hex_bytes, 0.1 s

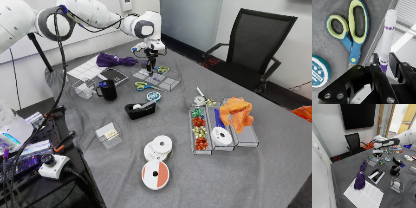R -64 576 901, -11 98 -17, 24 20 95, 23. Camera 632, -4 68 73, 100 6 0

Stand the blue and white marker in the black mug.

80080281A8007F4801BA3
